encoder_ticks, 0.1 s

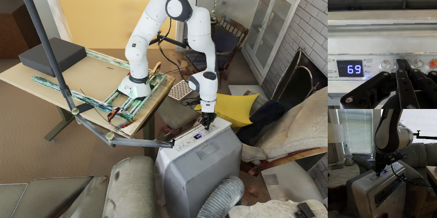R joints 20 29 -18 -141 38 179 -3, 486 -75 356, 15 -14 -98, 49 87 -4, 0. Camera 599 -874 1298, -31 62 -72, 89 45 0
2279,2381,1838,442,2478,4081,2017,0

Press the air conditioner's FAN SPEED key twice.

2298,2367,1817,435,2473,4067,2022,0
